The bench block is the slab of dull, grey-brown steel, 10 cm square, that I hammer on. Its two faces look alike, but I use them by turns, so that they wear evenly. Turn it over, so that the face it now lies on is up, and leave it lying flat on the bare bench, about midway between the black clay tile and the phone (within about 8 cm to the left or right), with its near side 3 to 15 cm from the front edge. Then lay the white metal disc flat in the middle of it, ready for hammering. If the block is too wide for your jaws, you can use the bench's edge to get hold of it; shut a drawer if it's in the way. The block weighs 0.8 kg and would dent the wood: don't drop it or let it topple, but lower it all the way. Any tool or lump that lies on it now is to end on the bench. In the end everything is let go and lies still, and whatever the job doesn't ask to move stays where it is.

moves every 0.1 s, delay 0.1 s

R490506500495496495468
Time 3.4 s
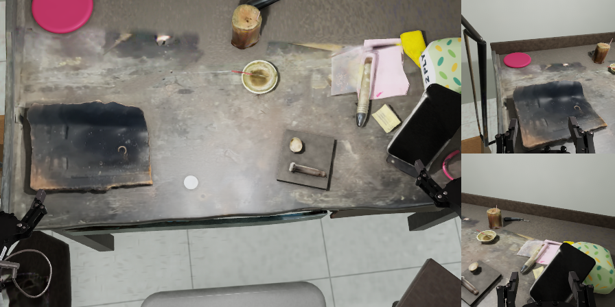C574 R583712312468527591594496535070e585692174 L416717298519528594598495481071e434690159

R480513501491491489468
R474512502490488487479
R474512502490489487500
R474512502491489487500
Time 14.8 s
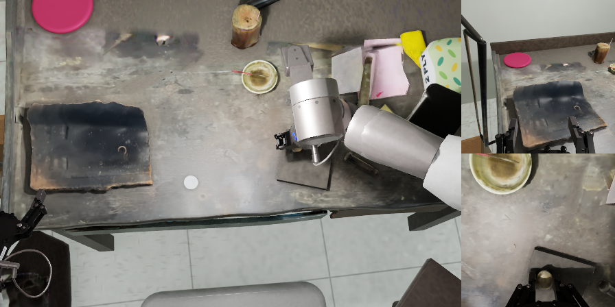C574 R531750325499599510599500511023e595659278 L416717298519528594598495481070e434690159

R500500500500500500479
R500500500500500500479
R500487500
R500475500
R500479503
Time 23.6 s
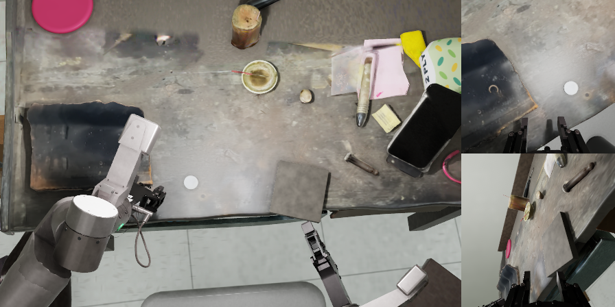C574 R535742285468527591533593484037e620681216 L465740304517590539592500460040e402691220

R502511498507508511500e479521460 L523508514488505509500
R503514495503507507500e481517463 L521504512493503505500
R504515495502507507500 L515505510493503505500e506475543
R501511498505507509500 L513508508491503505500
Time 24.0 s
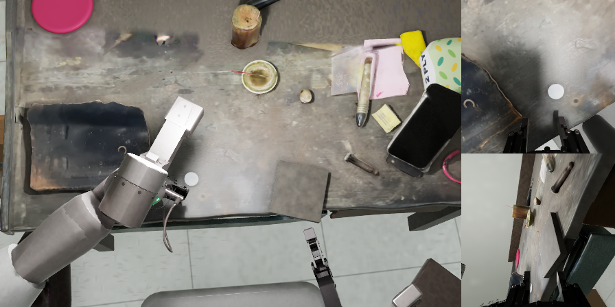C574 R535745284474516595520597489037e614688205 L474744305509597521589501454040e407686242

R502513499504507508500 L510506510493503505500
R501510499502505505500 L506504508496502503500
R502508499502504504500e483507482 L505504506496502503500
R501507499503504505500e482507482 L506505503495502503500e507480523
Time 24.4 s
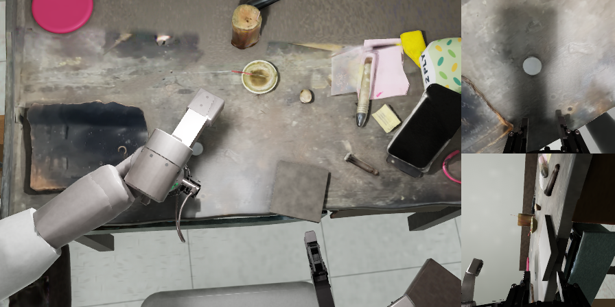C574 R536748284480508598509599494037e606692198 L478748307505599511587501451040e412679254

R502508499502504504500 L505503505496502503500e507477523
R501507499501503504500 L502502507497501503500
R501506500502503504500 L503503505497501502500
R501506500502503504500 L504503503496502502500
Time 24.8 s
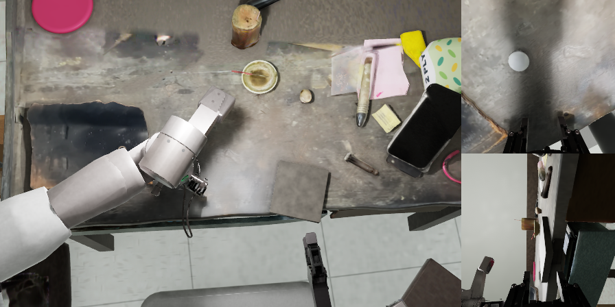C574 R536750284484503599503600498037e600695194 L480750307502600504586500449040e415673261

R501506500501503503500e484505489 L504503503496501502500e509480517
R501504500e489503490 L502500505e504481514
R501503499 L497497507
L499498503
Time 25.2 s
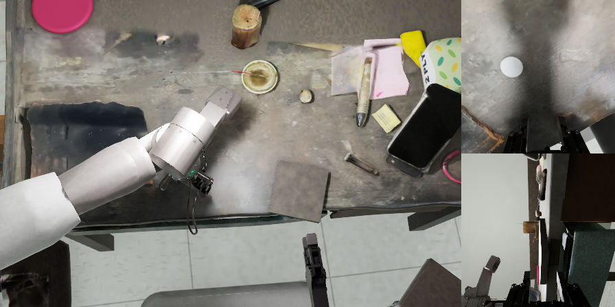C574 R536752284487500599500600500037e596696191 L482752307500600499586500448040e418669265

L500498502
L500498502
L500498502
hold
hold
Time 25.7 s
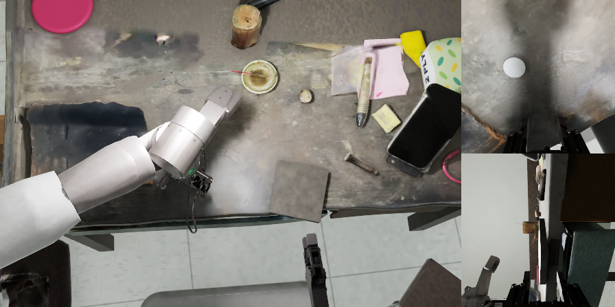C574 R536752284487501599500600499037e595697191 L481751308500600500586500448040e419669266

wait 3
R498500507 L502498515
R496501514 L503496529
R495499519 L503493539
R496499513 L501495525e512481514
R497498510 L499499524
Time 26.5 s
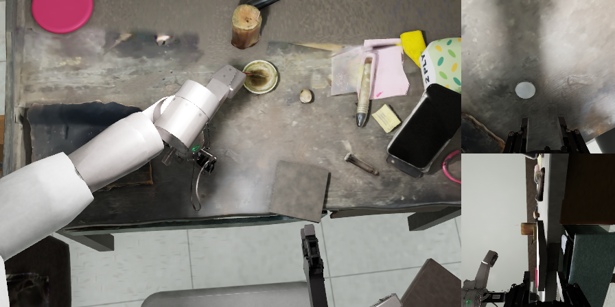C574 R535753289487501599500600499037e594698193 L483750317501600499586499448040e425666269

R497499509501500500500 L499504526
R497499509e494503501 L499503526
R498499507 L497502520
R500500509 L497500510
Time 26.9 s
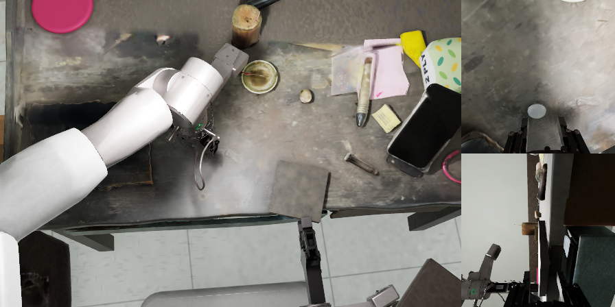C574 R534752292487500599500600500037e593699195 L484751326501600499586499448040e431659274

R498500511 L498500503
R498498510 Le502486504
R499498505501500500464 Le501486504
R500499501501500500464 L496499503
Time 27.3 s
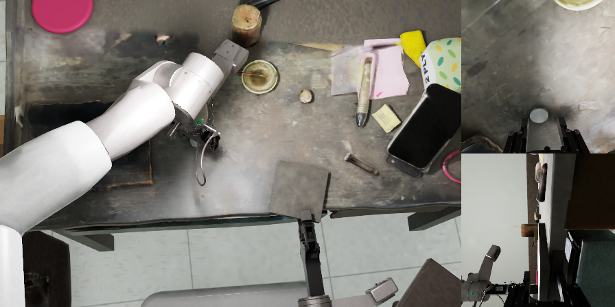C574 R534753295487500599500600500030e592700196 L484751328501600499586499449040e433656276

R500499501500500500477
R500499501500500500490 L500503498
R500499501500500500489 L499504497
R500499501500500500489 L499503498
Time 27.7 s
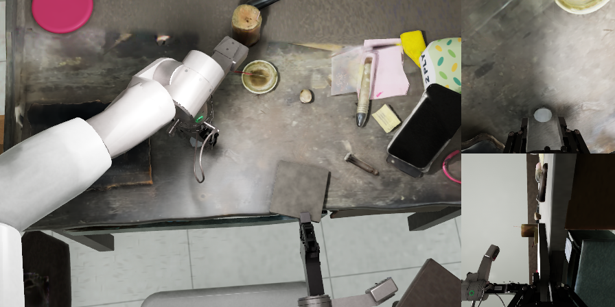C574 R534753295487500599500600500012e592700196 L484750329500600500586500448040e433655276

R500499497
R501499494
R501499492
R500499491 Le503484504
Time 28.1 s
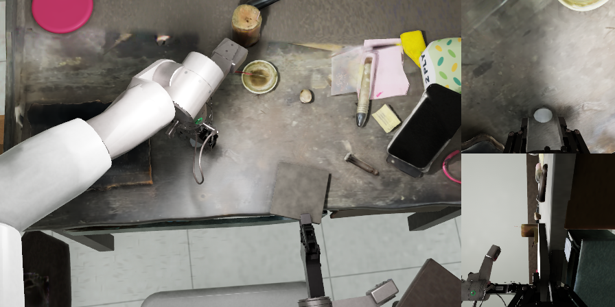C574 R534753294487500599500600500012e592700195 L484751328500600500586500448040e433654276

R500499491 Le504481505
R500499491 L496495506502502502500
R500499493 L500497503
R500499496
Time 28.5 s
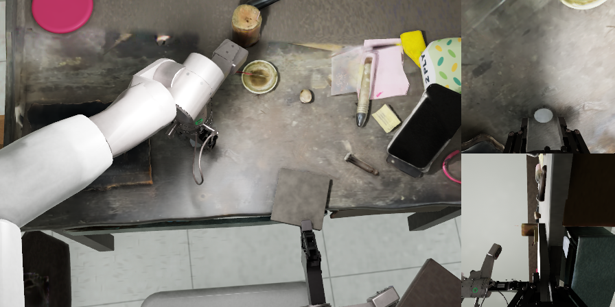C574 R535753291487500599500600500012e593699194 L484751328499600500585500448040e434651277

R499499498 Le502490502
R499499499501499500514 Le502491502
R499499499501499500514 L499499501
R499499499500500500512
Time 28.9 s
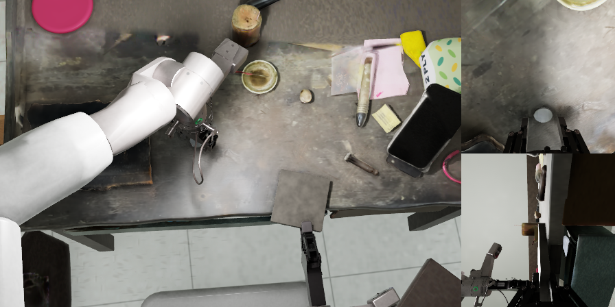C574 R535752290487500599500600500018e593699193 L484751328500600500585500448040e435649277

hold
hold
hold
hold
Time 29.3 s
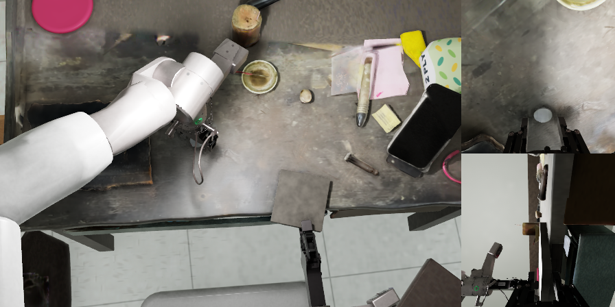C574 R534752290487500599500600500025e593699193 L484751328500600500585500447040e435649278

hold
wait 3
R499501505
R498501510
R497499514
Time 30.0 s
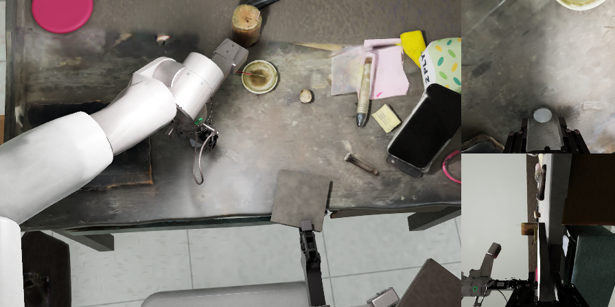C574 R534753291487501599500600499025e593699194 L484751328500600500585500447040e435649278

R497498513
R498498509
R499499505501499500475
R499499502501499500475
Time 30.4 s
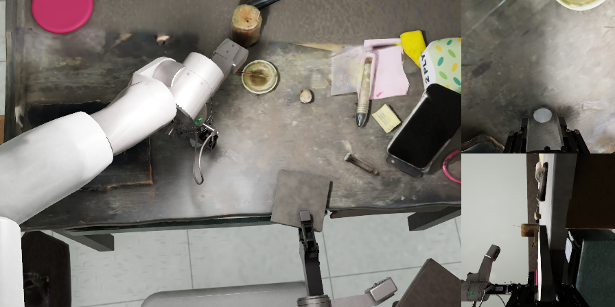C574 R534753295487500599500600500020e592700196 L484751328500600500585500447040e435649278

R500499501501500500487
R500499501500500500489
R500499501500500500489
R500499501500500500489
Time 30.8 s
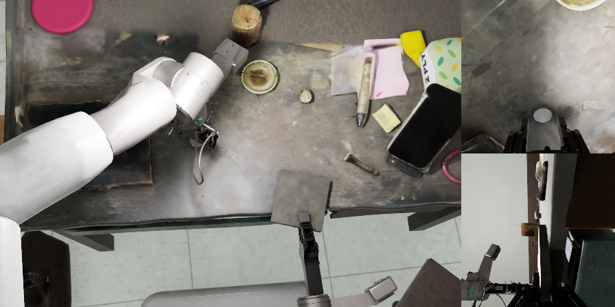C574 R534753295487500599500600500012e592700196 L484751328500600500585500447040e435649278

R500492501
R500485501
R500487500
R498490501
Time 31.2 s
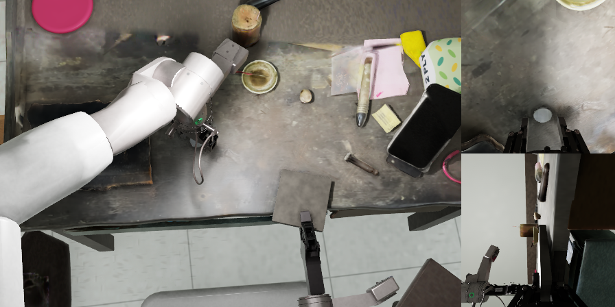C574 R534751295487502599501600498012e594699196 L484751328500600500585500447040e435649278

R498493501
R499492501
R499492501
R498493502
R499495502
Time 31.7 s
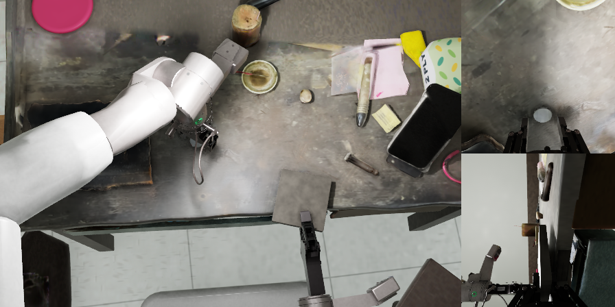C574 R534750295487502599500600498012e594699196 L484751328500600500585500447040e435649278

R500496501
R500497501
R500498501
hold
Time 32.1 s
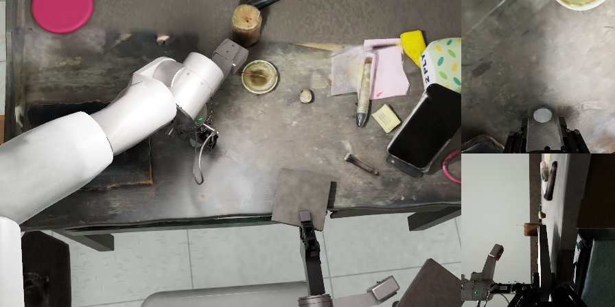C574 R534749295486501599500600499012e595699196 L484751328500600500585500447040e435649278

hold
R495486500501500497490
R490472499502500493490
R486464498503499492490
R487465498502499492490
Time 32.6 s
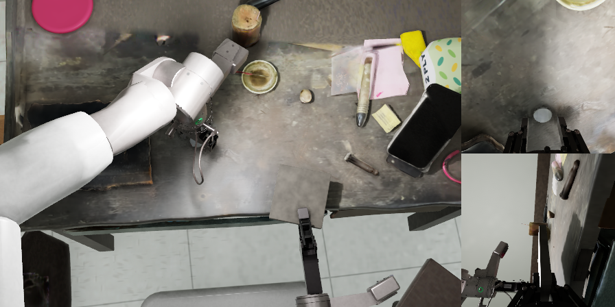C574 R532742295487500599508600501012e597698197 L484751328500600500585500447040e435649278

R492479499504499474490e509498512
R496492499507499457490e505500514
R502501499509501447490
R504500500511501439490
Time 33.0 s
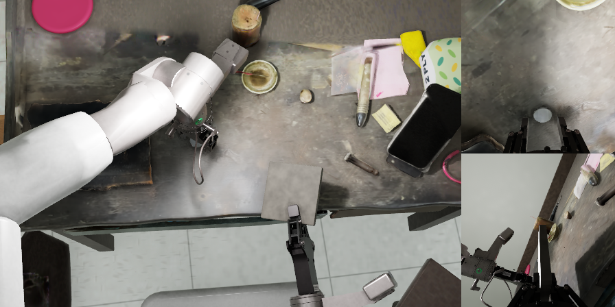C574 R527735295484500599539592506012e599697199 L484751328500600500585500447040e435649278

R507499500514503430490e477498455
R513500500516505422490e472497449
R519502500517507414490e473495451
R524503500519509409490e477494458
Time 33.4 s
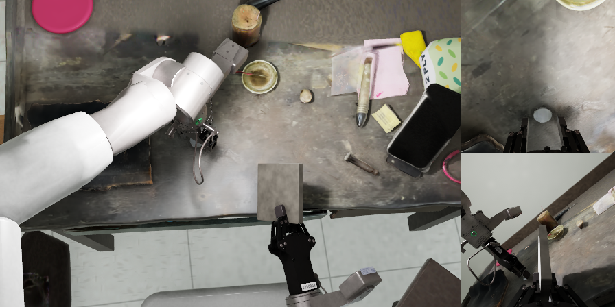C574 R523735295477500597578560518012e596697194 L484751328500600500585500447040e435649278

R526501501520509407490e482494467
R527497501521509409490e488495476
R524493502522508413490e493496484
R520490502520506422490e498497492
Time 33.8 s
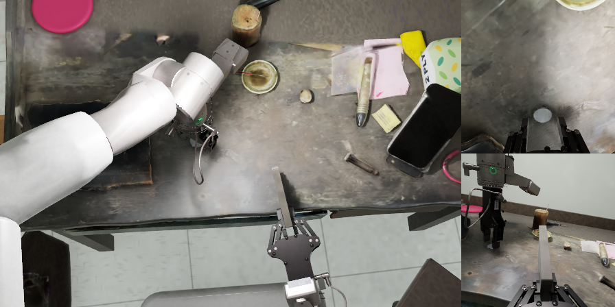C574 R525738295480504598594472520012e592696186 L484751328500600500585500447040e435649278

R513490501516504433490
R507492500512502445490
R498503499508500465490
R493510499506500480490
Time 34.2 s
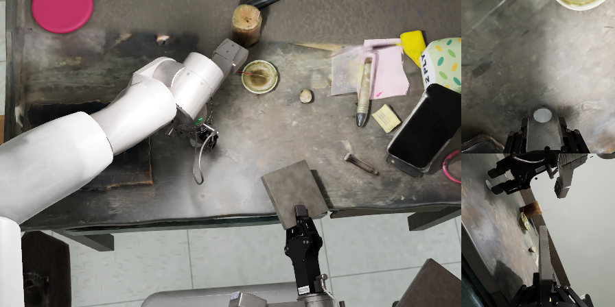C574 R529737295486503599534406508012e592696186 L484751328500600500585500447040e435649278

R491516498504500485490
R491515498504500486490
R494508499504500491490
R495505500503500494490
